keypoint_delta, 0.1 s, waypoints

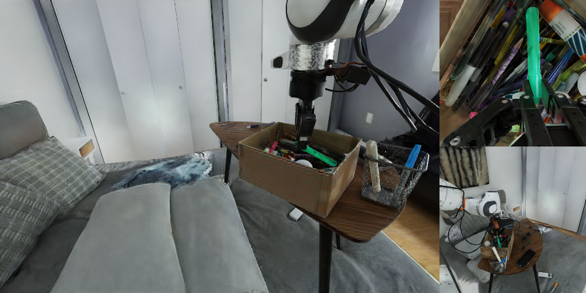R 186 226 472, 0 100 -3, -21 -3 -98, 16. Camera 332, -3 43 90, 100 6 0

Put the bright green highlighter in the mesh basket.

R534420477439492502448494532
